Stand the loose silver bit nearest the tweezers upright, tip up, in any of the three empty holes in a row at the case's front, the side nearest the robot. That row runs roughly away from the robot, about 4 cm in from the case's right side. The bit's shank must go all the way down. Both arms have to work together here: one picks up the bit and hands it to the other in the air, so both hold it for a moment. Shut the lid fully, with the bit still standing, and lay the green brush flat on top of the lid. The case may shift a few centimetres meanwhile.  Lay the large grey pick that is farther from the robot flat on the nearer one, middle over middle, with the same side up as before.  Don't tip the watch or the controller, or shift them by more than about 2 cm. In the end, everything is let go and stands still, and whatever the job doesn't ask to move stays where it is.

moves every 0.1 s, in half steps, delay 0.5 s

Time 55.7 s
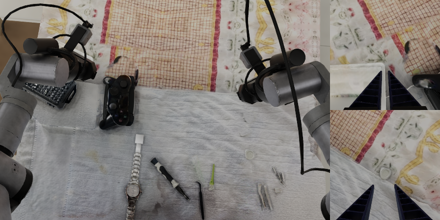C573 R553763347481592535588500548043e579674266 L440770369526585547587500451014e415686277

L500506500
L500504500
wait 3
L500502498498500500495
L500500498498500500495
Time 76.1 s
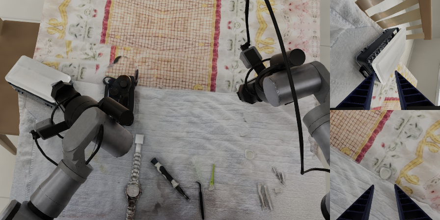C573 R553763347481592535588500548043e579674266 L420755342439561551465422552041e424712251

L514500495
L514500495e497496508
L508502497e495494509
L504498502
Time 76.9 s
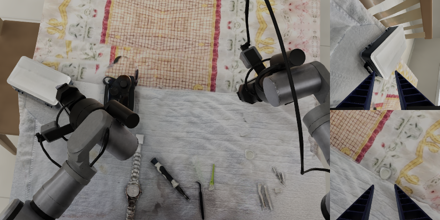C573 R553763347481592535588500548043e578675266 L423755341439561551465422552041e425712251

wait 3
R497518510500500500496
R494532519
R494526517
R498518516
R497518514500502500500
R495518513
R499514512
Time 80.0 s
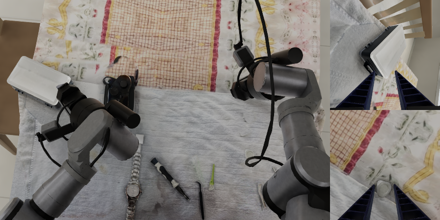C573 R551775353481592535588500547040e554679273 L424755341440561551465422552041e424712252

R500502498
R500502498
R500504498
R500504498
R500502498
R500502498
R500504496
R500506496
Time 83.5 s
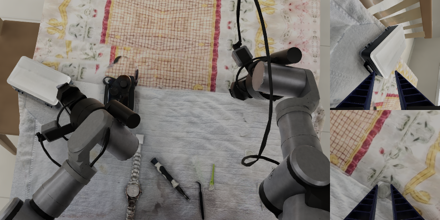C573 R550775353481592535588500547027e553678273 L424755341440561551465422552042e424712252

R506504497
R506504497
R506504497
R506504497
R506504497
R504500496
R504496496
R502492496
R500488498
R498490502e561506484
R496492504e559508484
R496496502e553508485
R494496501e531504491
R492494503e518502494
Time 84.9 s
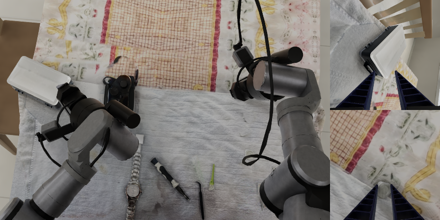C573 R550774352481592533588501547027e554678273 L424755341440561551465422552042e424712252

R502496502e520502494
hold
hold
hold
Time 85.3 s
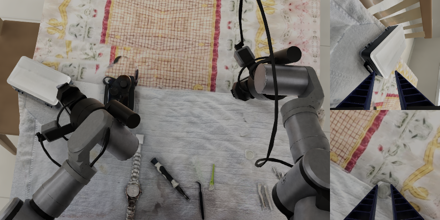C573 R550774352481592534588501547027e559679272 L424755341440561551465422552042e424712252

hold
hold
hold
hold
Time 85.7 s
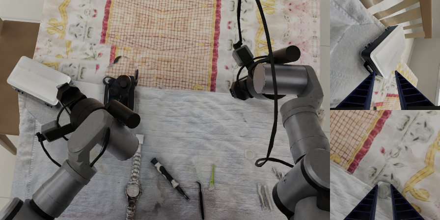C573 R550773353481592534588501547027e559679272 L424755341440561551465422552042e424712252

R503486486502504500500
R502484482
R497478464500502500500
R491476449498508500500
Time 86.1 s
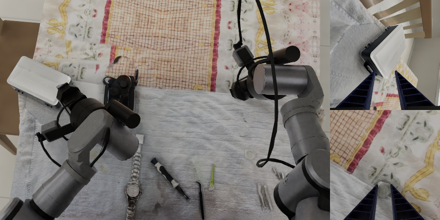C573 R550773353481592534588501547027e561679271 L424755341440561551465422552042e424712252

R500476438500510500500
R497488428500512500500
R499492424500514500500
R495498448498506500500
R497498450498506500500
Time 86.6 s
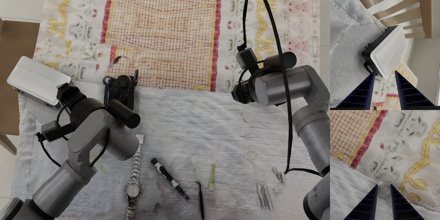C573 R551769348483592536591501541027e574678266 L424755341440561551465422552042e424712252

R502494438500516500500
R501500448498510500500e525506467
R497498448498508500500e521510468
R502492442500516500500
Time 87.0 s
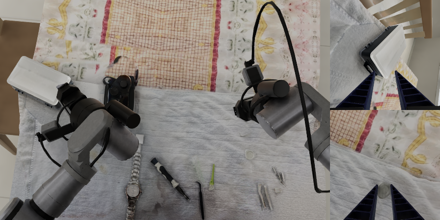C573 R552766335487592538595500531027e588675258 L424755341440561551465422552042e424712252

R499496452500510500500
R498496458500508500500
R504494455500510500500
R503496451498510500500
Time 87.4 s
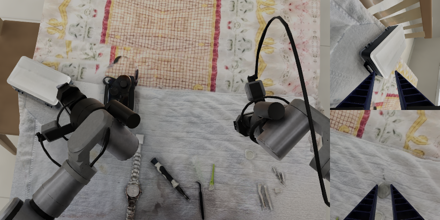C573 R553766325491592538597500523027e594675252 L424755341440561551465422552042e424712252

R499498474
R498498480500504500500
R502496478502506500500
R501496474500506500500
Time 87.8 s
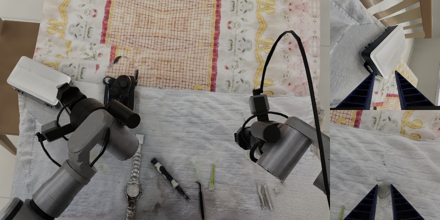C573 R554765315495592539599500513027e598675246 L424755341440561551465422552042e424712252

R502498480
R501498486500502500500
R501498488500504500500
R501498490
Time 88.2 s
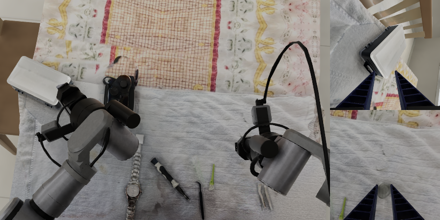C573 R554764309497592539600500508027e600675243 L424755341440561551465422552042e424712252

R503498490500502500500
R503498490500504500500
R501498492
hold
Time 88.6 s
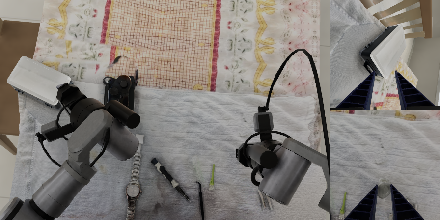C573 R554764304498592539600500505027e602674241 L424755341440561551465422552042e424712252

hold
hold
hold
R499516508
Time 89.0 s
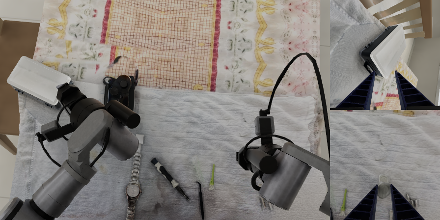C573 R555764302498592539600500503027e602674240 L424755341440561551465422552042e424712252

R499528512
R501532508
R502520504
R500516502
R500518504
R500520502
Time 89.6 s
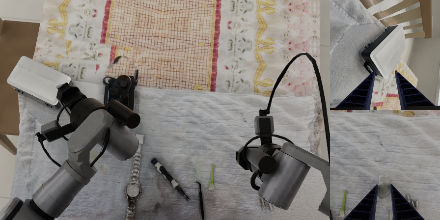C573 R555765303498592539600500503027e602675240 L424755341440561551465422552042e424712252

R500516502
R500512500
R500512500
R500514500
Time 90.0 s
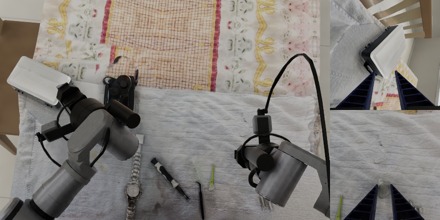C573 R555769305498592539600500503027e600677240 L424755341440561551465422552042e424712252

R500516500
R500512498
R500506498
hold
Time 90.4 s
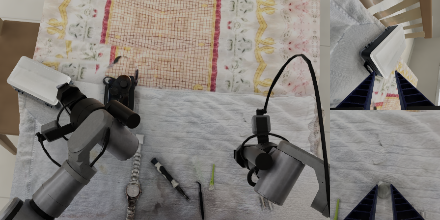C573 R555771305499592539600500503027e599679241 L424755341440561551465422552042e424712252

hold
hold
R500502498500500500514
R500502498500500500512
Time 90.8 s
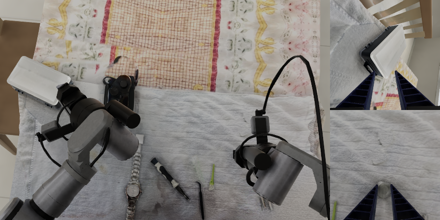C573 R555773305499592539600500503027e599680241 L424755341440561551465422552042e424712252

R500502498500500500507
hold
hold
hold
hold
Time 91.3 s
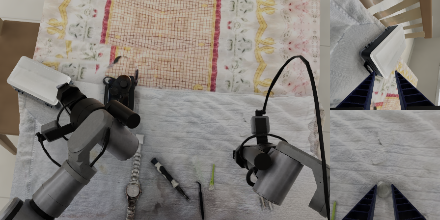C573 R555773305499592539600500503034e599680241 L424755341440561551465422552042e424712252

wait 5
R500488498 L504492496498506502478
R500476496 L509484491497514506478
R504468500 L511480489495518507487
R502468502 L511480491495516507500
R511470505502500500506 L507482493499514506500
R515472511504500500506 L507488493498512504500
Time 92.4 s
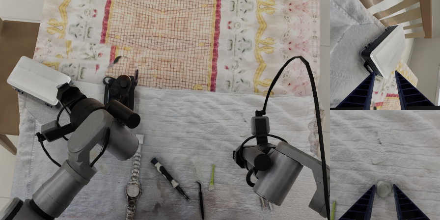C573 R555773305499592539600500503038e599680241 L424755341440561552466422553037e424712251

R519472514 L507490491496512504500
R517474510504500500500 L507486493497512506500
R519474512 L507488491497512506500e498508484
R519474510504500502500 L507488491498510504500e502510480
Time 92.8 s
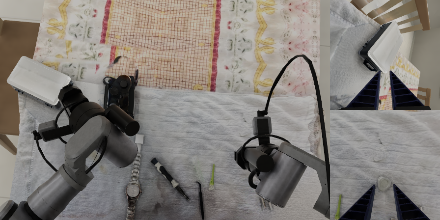C573 R555769303498592539600500503039e601677240 L426751339443560556476422558020e421712250

R521474514506502501500 L507492491498508502500
R523480512 L508492495498508502500
R523482510504500500500 L508492495498510504500
R525480514 L509494493498510504500
